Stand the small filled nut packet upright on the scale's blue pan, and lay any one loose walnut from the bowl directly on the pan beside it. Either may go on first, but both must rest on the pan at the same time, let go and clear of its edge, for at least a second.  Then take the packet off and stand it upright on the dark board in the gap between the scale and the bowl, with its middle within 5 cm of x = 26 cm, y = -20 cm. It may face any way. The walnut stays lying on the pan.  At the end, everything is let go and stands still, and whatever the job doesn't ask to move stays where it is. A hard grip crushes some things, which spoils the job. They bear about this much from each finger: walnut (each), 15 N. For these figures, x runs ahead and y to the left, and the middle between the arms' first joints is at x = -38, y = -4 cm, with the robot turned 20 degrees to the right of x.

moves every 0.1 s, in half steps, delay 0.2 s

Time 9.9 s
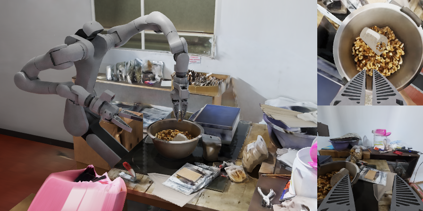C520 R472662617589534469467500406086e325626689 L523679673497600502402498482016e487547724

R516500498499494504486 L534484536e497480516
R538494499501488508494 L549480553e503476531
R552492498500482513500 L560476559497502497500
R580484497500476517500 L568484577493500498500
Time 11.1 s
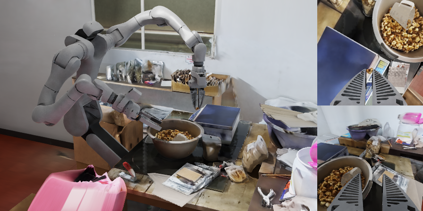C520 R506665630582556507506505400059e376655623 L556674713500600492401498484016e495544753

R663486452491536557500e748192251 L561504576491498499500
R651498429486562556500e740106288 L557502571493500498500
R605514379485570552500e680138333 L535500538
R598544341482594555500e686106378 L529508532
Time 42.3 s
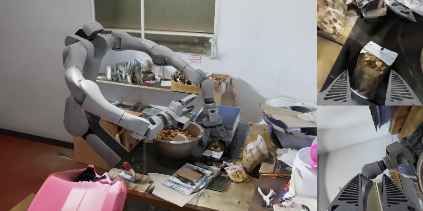C520 R542643649566487574488596527059e414624591 L575717666515596476401514495108e496593722

L498502501500500500495
L500500500500500500495
L500500500500500500495
L498500501501500502495
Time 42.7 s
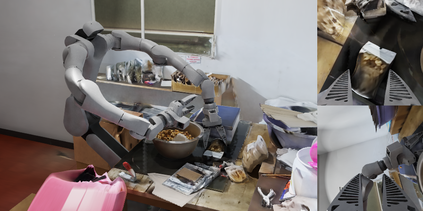C520 R542643649566487574488596527059e414624591 L575717666515596476401514495101e496593722

L498500501501500502495
L499502498500502500495
L498502501500502500495
L501500502500500500495
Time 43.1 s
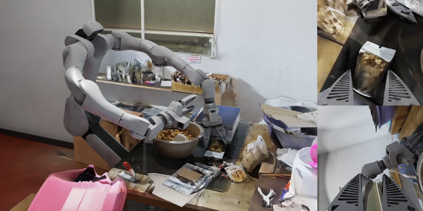C520 R542643649566487574488596527059e414624591 L574717666514596476401514495095e495593721

L501500502500500500495
L501500502500498500508
hold
hold
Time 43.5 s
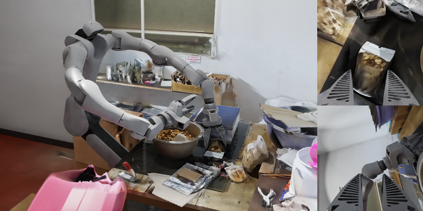C520 R542643649566487574488596527059e414624591 L575717666515596476401514496094e496593722

hold
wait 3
L502500493496494501500
L505498485494488500500
L508500480491488499500
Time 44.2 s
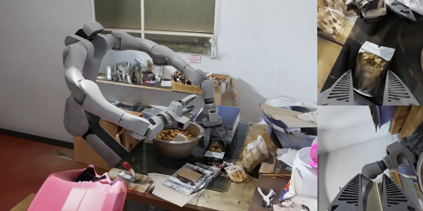C520 R542643649566487574488596527059e414624591 L575717666515596475401514494094e496593722

L504500488496492499500
L505502492496492501500
L507500485492488501500
L505500479489488500500e505500507
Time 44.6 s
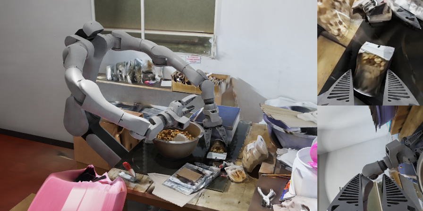C520 R542643649566487574488596527059e414624591 L577717663518595473402514486093e496593722

L507500485492486501508
L509496488496490499500
L503500484492488501500e506502511
L506500481488484502508e511502517
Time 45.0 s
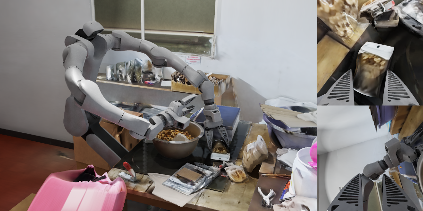C520 R542643649566487574488596527059e414624591 L578717660521593469404514477092e495594721

L509504490488482502500
L508510504496488501500
L505506502495488504508e497508497
L504502492491486503500
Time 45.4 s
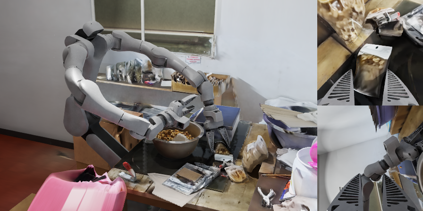C520 R542643649566487574488596527059e414624591 L579716656523590464407510465090e497595724

L506508498492486503500
L506506500492488503495e497506497
L506504494492486503495
L509498490491486503495
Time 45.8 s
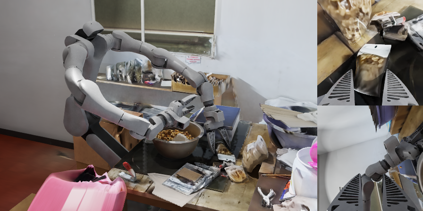C520 R542643649566487574488596527059e414624591 L580717654525589461410506456086e497596725

L504502492492488503495e507506512
L501504497496494501495e508504516
L498508507501498502495
L497508510501498502495
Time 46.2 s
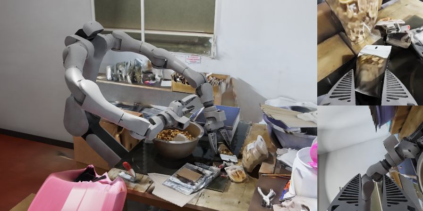C520 R542643649566487574488596527059e414624591 L581716652527587458413503451082e497596725

L499508509503500501495
L499508509503500501508e496502495
L498508507e500502500
L496508508
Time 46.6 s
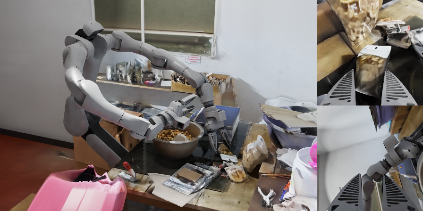C520 R542643649566487574488596527059e414624591 L582716652527587459413503451082e498596726

L496506508
L496506508
L498506507
L498506507
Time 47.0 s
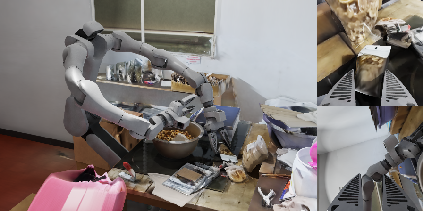C520 R542643649566487574488596527059e414624591 L582716652527587459413504451082e498596726

L498508507
L496508508
L496508506
L498506505
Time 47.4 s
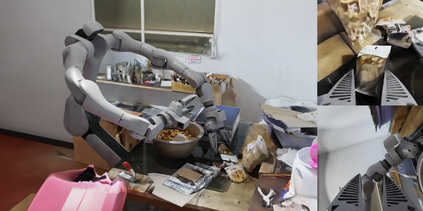C520 R542643649566487574488596527059e414624591 L582716652527587459413504451082e497596726

L498506505
L496506506
L496508506
L496506506
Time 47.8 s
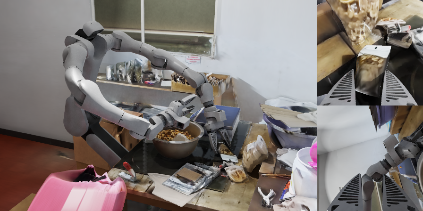C520 R542643649566487574488596527059e414624591 L582716652527587459413504451082e498596726

L496506506
L496506506
L498506505
L498506505
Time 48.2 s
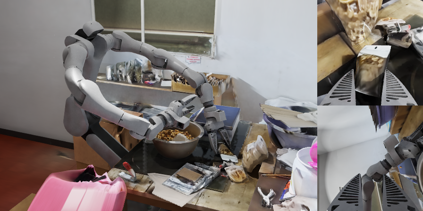C520 R542643649566487574488596527059e414624591 L582716652527587459413504451082e498596726

L496506506
L496508506
L496506506
L496506506
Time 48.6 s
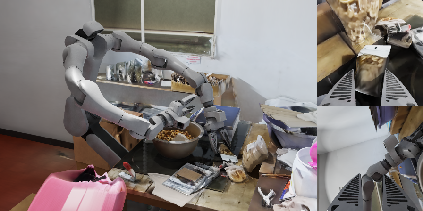C520 R542643649566487574488596527059e414624591 L582716652527587459413504451082e498596726

L496506506
L498506505
L498506505
L496506506
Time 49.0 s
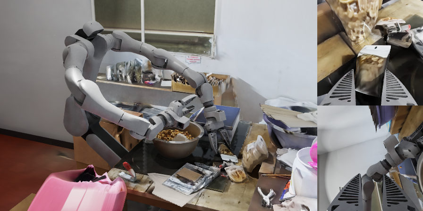C520 R542643649566487574488596527059e414624591 L582716652527587459413504451082e498596726

L496506506
L496506506
L498506505
L498506505
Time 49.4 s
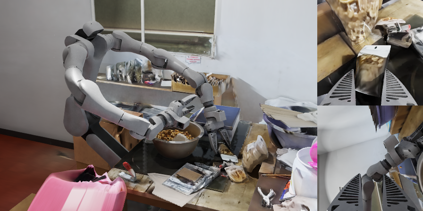C520 R542643649566487574488596527059e414624591 L582716653527587459413504451082e498596726

L496506506
L496506506
L496506506
L497506503
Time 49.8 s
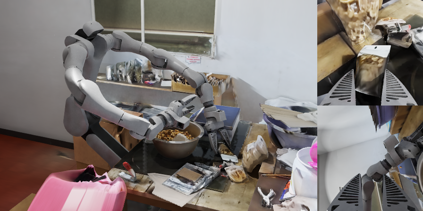C520 R542643649566487574488596527059e414624591 L582716653527587459413504451081e498596726

L497506503
L495506504
L496506506
L496506506
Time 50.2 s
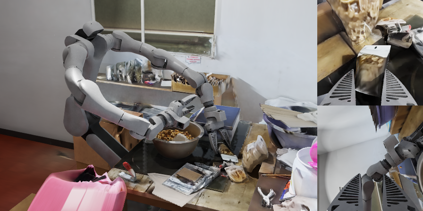C520 R542643649566487574488596527059e414624591 L582716653527587459413504451081e497596726

L495506504
L497506503
L497506503499498503528
L495506504501500502528
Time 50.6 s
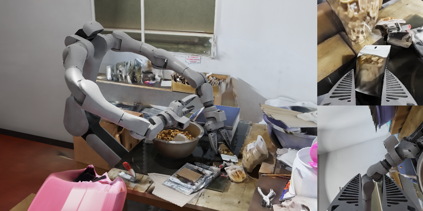C520 R542643649566487574488596527059e414624591 L582716653527587459413503451088e498596726

L498504505501500502515
hold
hold
hold
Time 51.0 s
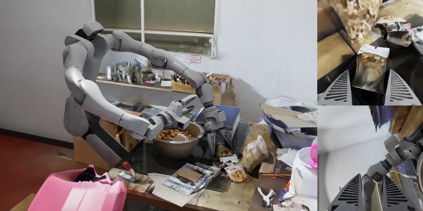C520 R542643649566487574488596527059e414624591 L581717653526588459413502450108e497597726

hold
hold
hold
hold
hold
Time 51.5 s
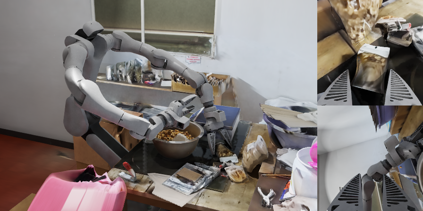C520 R542643649566487574488596527059e414624591 L581717653526588459413503451108e497597725

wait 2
L497502499500504500500
L497502499500508500500
L496502499501510497500
L496502499501512497500e499504498
L499500503500512500500e491506486
L501492496500510500500
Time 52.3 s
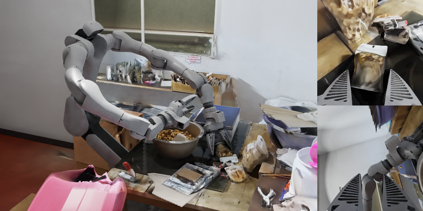C520 R542643649566487574488596527059e414624591 L580719654523588458410504457108e496598724

L496500495
hold
Le506498511
Le509498514
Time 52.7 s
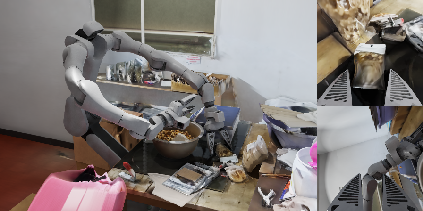C520 R542643649566487574488596527059e414624591 L580717653522588457408504462108e495599722

L496508506
hold
L498498494
L501496496
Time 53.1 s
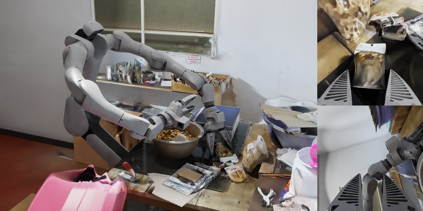C520 R542643649566487574488596527059e414624591 L580718654522588458408504461108e495599722

hold
hold
hold
L500500500500500500495
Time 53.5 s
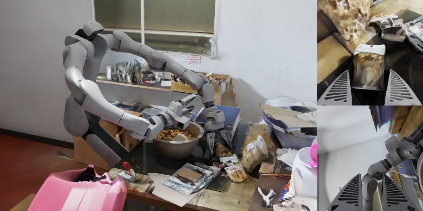C520 R542643649566487574488596527059e414624591 L580718653522588457408504461108e495599722

L500500500500500500495
L500500500500500500491
L500500500500500500491
L500500500500500500491
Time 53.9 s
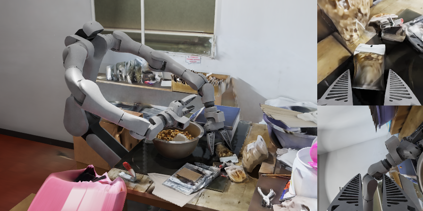C520 R542643649566487574488596527059e414624591 L580718653522588457408504461097e495599722

L500500500500500500491
L500500500500500500491
L500500500500500500491
L500500500500500500495
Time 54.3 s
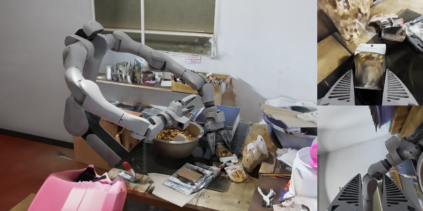C520 R542643649566487574488596527059e414624591 L580718653522588457408504461088e495599722

L500500500500500500495
L500500500500500500495
L500500500500500500505
hold
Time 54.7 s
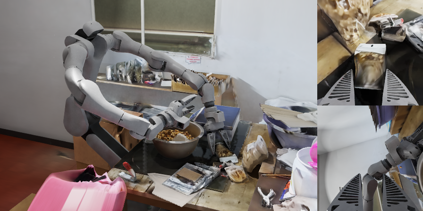C520 R542643649566487574488596527059e414624591 L580718653522588457408504461088e495598722

hold
L498494501500504500500
L496486499501508502500
L493476505503514501500
L491470505504520501500
L496474506502516499500
L499480503499510498500e517484530
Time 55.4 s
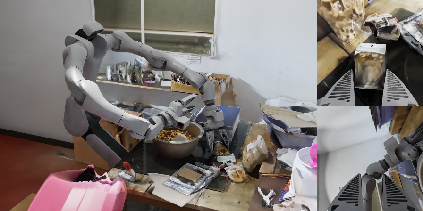C520 R542643649566487574488596527059e414624591 L577715655516589458404503470088e496597724

L503490503e511490519
L508488499
L503494497
L504498499
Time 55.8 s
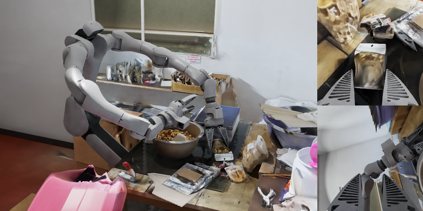C520 R542643649566487574488596527059e414624591 L576713655514589457403503475088e498594727

L506496498
L501498497
hold
hold
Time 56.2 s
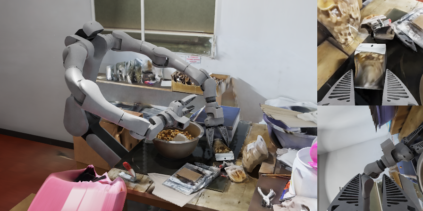C520 R542643649566487574488596527059e414624591 L576713655514589457403503475088e499594727

hold
hold
hold
hold
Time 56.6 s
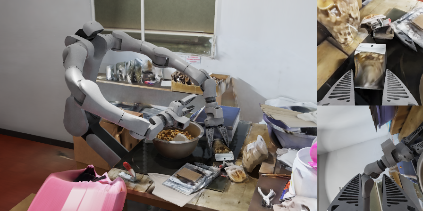C520 R542643649566487574488596527059e414624591 L576713655514589457403503475088e499593729

L500492500e503494503
R501502497 L499484503e510486516
R502502495496500501500 L500462511501502502500
R502502495 L497452522503502503500
R504502492496500499500 L495430527501504502500e527452569
R505506490493502498500 L494416532501504502500e524446579
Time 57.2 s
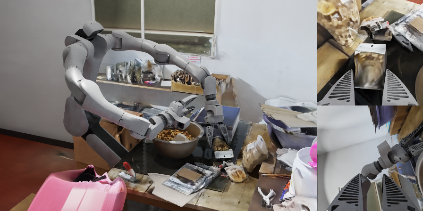C520 R543644648566489574488596525059e414623591 L575705656512589457403502477088e502587735

R504508488491500499500 L498402547503504503500
R507508485489502500500 L494392547
R507506485489500500500 L492384543499506504500
R509504484491500499500 L483388542498508507500
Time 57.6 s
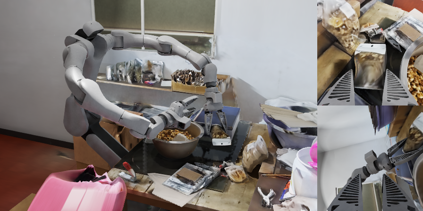C520 R543645646567493574488597520059e415623591 L574688663510590458402501480088e504576746

R508504487491500499500 L481400543498508507500
R505504490491500499500 L479408542498510507500e494462549
R505504490493502498500 L481420537498510507500e494472543
R506504487494502500500 L478436533498508507500
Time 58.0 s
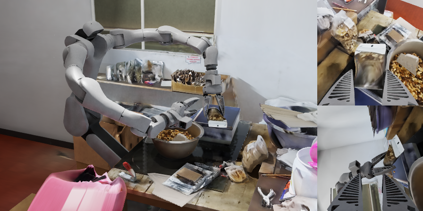C520 R545646644567497574489598514059e416621591 L568665670500589455401494488088e504564757

R505504490494500500500 L482446528498506507500
R505502492 L486450526499506504500
R502500495496500499500 L490460520499504503500
R503500497 L491466516499504503500
